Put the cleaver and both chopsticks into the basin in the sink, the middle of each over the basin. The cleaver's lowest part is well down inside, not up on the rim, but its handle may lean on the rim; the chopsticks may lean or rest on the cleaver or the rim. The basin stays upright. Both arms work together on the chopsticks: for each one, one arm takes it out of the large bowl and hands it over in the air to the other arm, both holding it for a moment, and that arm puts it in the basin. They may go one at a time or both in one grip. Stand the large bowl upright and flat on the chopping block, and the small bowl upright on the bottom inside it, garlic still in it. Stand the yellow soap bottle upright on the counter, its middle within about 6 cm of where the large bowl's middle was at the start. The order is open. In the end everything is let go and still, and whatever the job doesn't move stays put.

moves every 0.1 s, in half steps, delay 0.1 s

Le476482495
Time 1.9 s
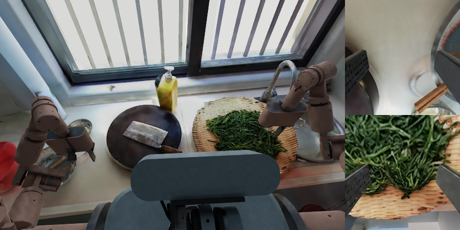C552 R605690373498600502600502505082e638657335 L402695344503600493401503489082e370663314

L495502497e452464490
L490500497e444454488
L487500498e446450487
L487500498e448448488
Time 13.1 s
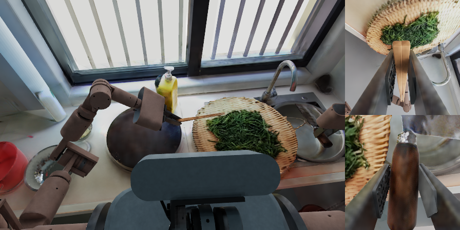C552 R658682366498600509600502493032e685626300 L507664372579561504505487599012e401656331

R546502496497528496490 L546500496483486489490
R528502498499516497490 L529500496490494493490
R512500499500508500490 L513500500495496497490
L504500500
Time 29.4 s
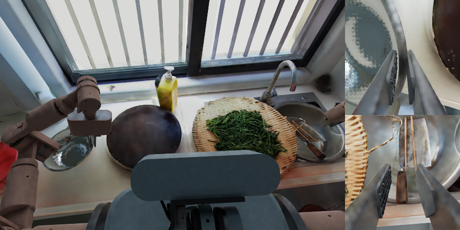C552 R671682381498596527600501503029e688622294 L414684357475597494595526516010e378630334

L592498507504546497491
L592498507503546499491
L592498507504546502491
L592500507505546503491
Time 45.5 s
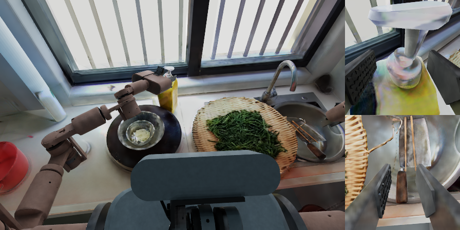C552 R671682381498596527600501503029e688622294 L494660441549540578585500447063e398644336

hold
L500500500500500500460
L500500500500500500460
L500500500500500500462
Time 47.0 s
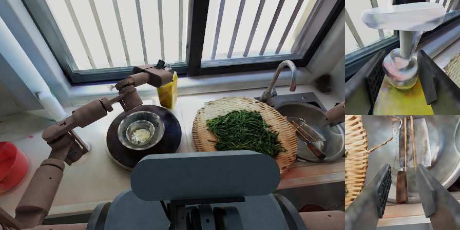C552 R671682381498596527600501503029e688622294 L495652445548542577585500447036e401636339

L485410504
L468432502500502500490
L437460502500504500490
L407478508e434508485
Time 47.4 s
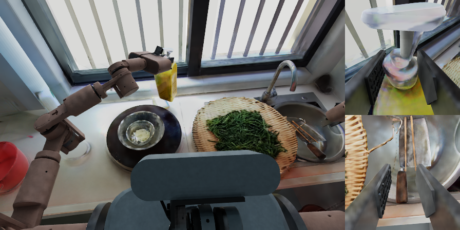C552 R671682381498596527600501503029e688622294 L492637445550543576584499445036e399626340

L385490508500502500490e422518477
L375496505499504497490
L369496498499504497490
L368494491498504499490
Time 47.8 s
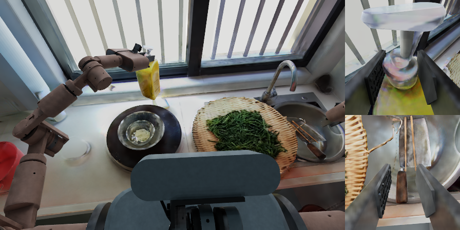C552 R671682381498596527600501503029e688622294 L469636446552543574582500442036e383627336

L371492481498504499490
L374494471501506498490
L378494458501506498490
L382496451499506497490
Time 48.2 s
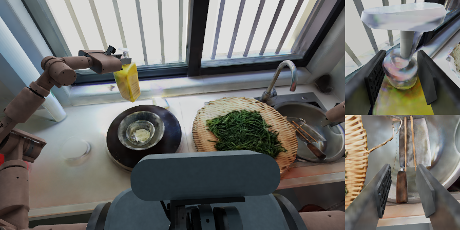C552 R671682381498596527600501503029e688622294 L443636440556544571578501438036e365628326

L386494442499506497490
L390496433499506497490
L397498425498508499490
L401500420498508499490
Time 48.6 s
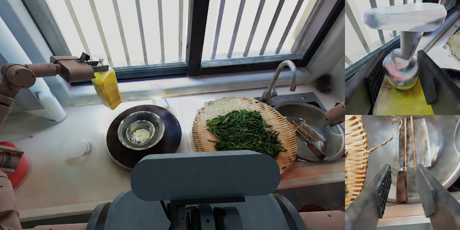C552 R671682381498596527600501503029e688622294 L420636427560545566574500433036e350631313

L411500414501508498490e448524423
L416502408501508498490e451524418
L426506401499506497490
L430508397499506497490
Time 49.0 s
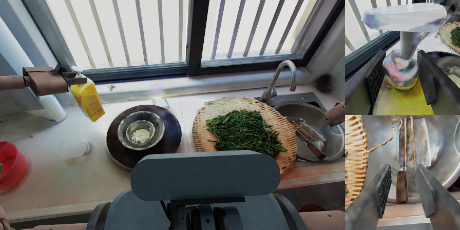C552 R671682381498596527600501503029e688622294 L403637408565545562569500428036e339634297

L434510394501508498490
L438512391501508498490
L440512390501508498490
L440514390501508498490
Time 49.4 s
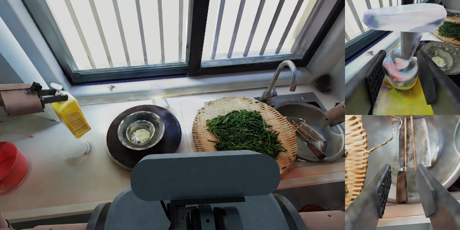C552 R671682381498596527600501503029e688622294 L390639385570543557564500423036e331635276

L439512392499508497490
L440510390499506497490
L441510393499506497490
L440514395498506499490
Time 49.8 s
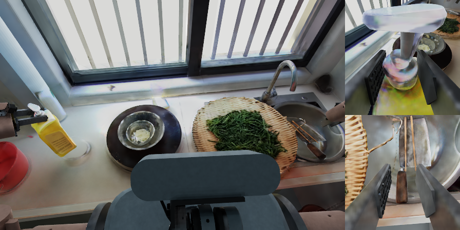C552 R671682381498596527600501503029e688622294 L378641362574542552558500418035e327630254

L452510412499506497490
L460510427
L475508452496502498490
L483510471492500498490e500468491
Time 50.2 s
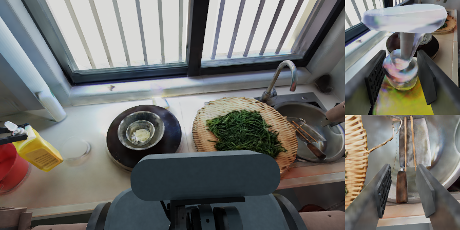C552 R671682381498596527600501503029e688622294 L368643345577540550554501416035e327614238

L494502486
hold
Le501488503
Le502480505
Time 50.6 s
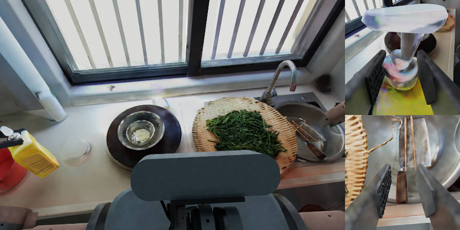C552 R671682381498596527600501503029e688622294 L366644342577541549554499416035e327612236

hold
hold
hold
hold
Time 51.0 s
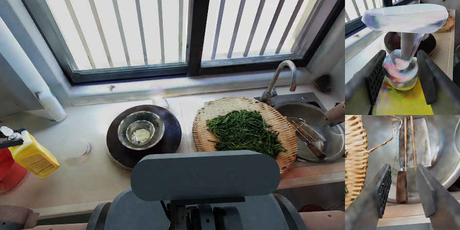C552 R671682381498596527600501503029e688622294 L367644342577541549554499416035e327610236

hold
hold
hold
hold
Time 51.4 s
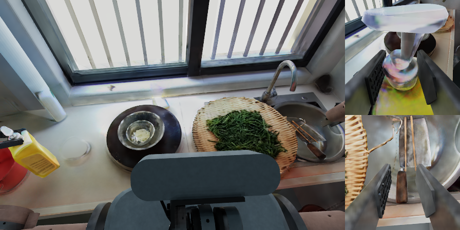C552 R671682381498596527600501503029e688622294 L367644342577541549554499416035e327610236

L500510500
L500520500
L500540500
L500556500
L500554500e500554500
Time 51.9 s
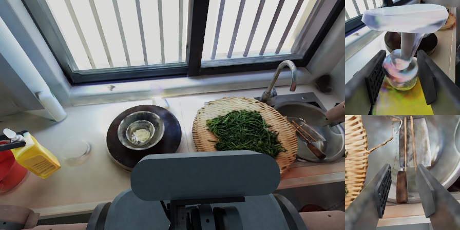C552 R671682381498596527600501503029e688622294 L366649342577541549554500416035e327613236

L500546500e503552499
L502530501
L503520499
L500510500
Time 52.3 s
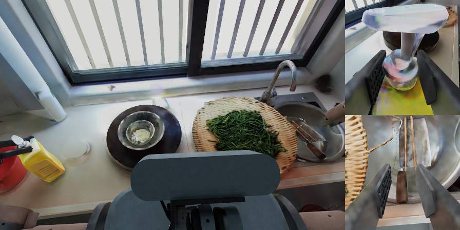C552 R671682381498596527600501503029e688622294 L366658342577541549554499416035e327621236

hold
hold
hold
hold
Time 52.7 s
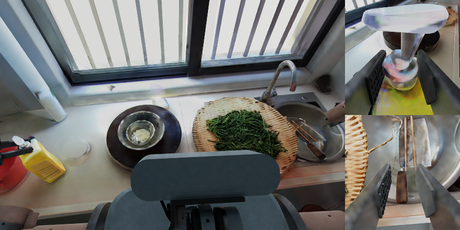C552 R671682381498596527600501503029e688622294 L366659342577541549554499416035e327621236

L500500500500500500532
L500500500500500500532
L500500500500500500519
L500504500
